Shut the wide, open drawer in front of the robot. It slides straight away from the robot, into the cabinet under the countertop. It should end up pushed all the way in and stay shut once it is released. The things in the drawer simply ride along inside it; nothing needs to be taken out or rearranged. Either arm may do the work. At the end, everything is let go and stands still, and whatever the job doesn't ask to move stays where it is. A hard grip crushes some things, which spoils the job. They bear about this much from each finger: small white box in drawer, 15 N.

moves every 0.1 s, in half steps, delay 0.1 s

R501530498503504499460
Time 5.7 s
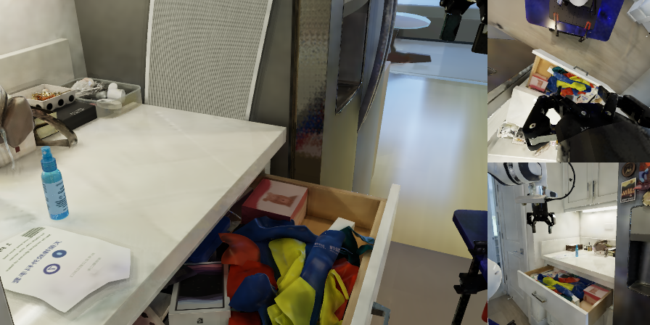C527 R578543419486599495508496400087e706487416

R501560498507508497460
R501604496511514498460
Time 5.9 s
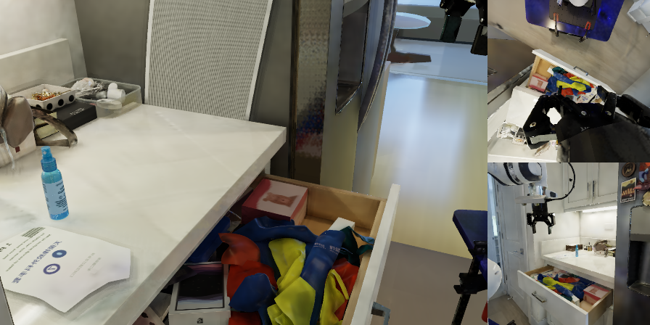C527 R578545419486599495507496400074e706487416

R501634496514520497460
R504654498516524498460
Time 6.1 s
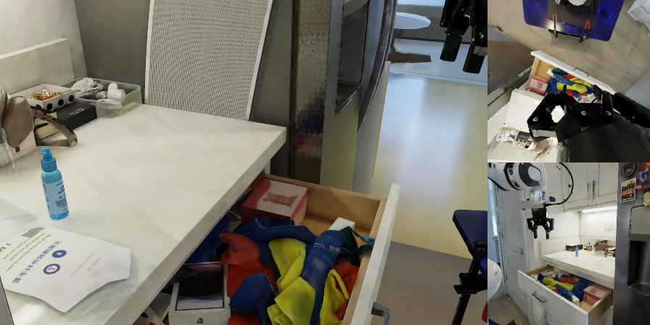C527 R577554417487599497504498400057e706487415

R506662502516524501460
R507662504512524503460
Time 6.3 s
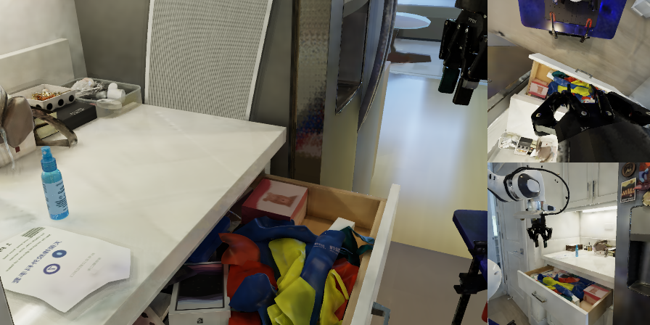C527 R577565416488599501498501400039e704486414

R508660506511524505461
R508658506508526506470
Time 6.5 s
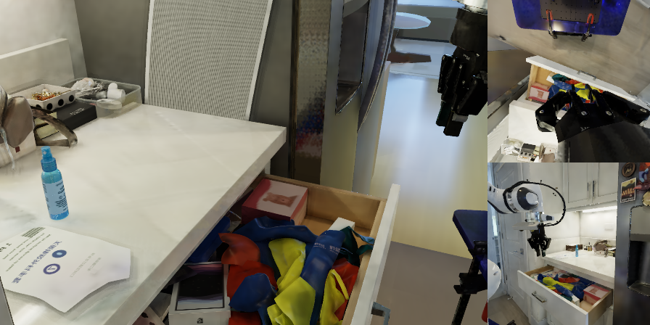C527 R577577415488599503493502400021e702485413

R507658507505526506478
R505658506503526507488
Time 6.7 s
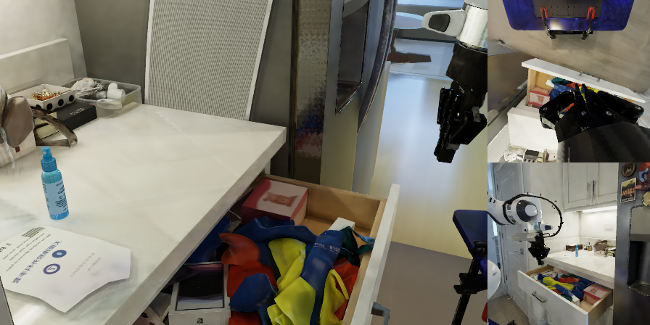C527 R578589415487599505487503401003e699484412

R505660503500524507500
R503660502497524508500
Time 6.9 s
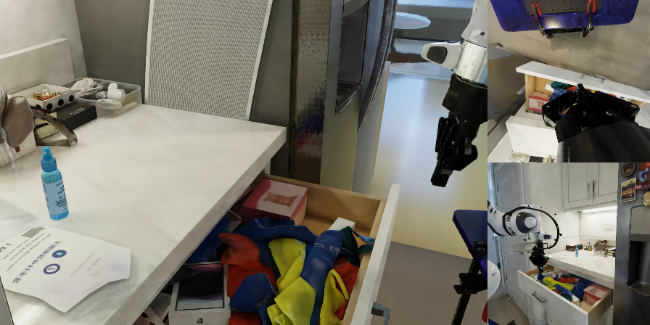C527 R578600415485599505481502402000e693482411

R503662499493524507500
R498662499488526507500
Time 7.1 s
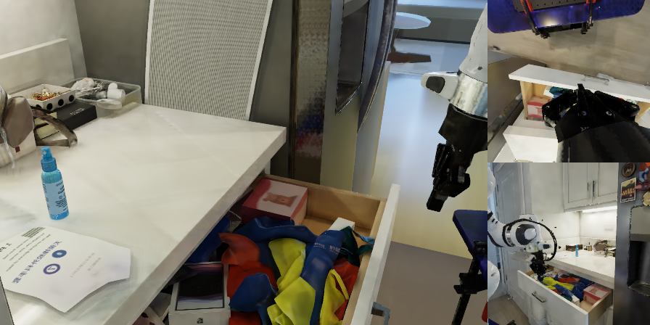C527 R578611415483598505476501403000e684480411

R496664499486526507500
R482664502484526506500
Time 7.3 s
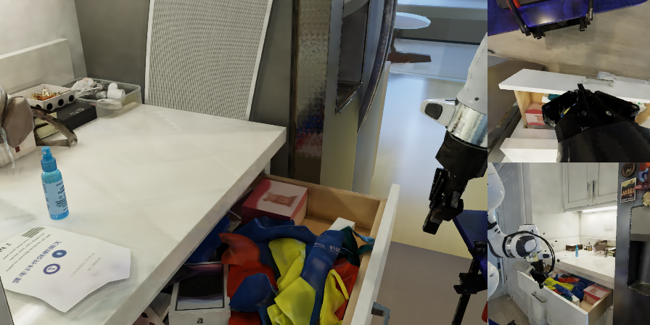C527 R578622415480598503470497405000e671478412

R471664504482524505500
R453638512485518504500
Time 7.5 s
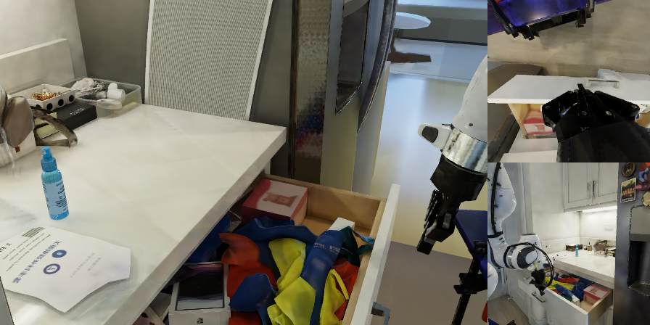C527 R577633415478597500465492407000e655480415

R436614517489512502500
R428574524494508501500
